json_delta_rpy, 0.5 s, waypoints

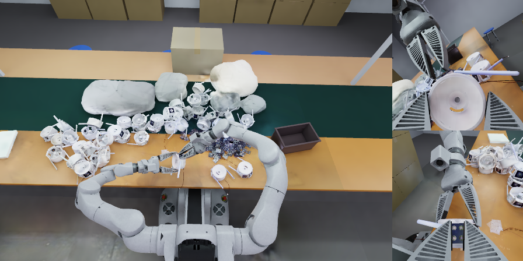R 494 88 208, -21 72 -66, 96 27 -1, 21. L 480 120 150, 29 -93 -24, -82 -12 -55, 104. Camera -92 16 1373, 55 -1 -83, 1 -100 2

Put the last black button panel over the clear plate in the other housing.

{"right": {"position": {"x": -0.3, "y": -1.2, "z": -0.5}, "rotation": {"roll": -0.4, "pitch": 0.4, "yaw": 0.0}, "grip": 0.30}, "left": {"position": {"x": 0.0, "y": -0.1, "z": 0.1}, "grip": 0.53}}
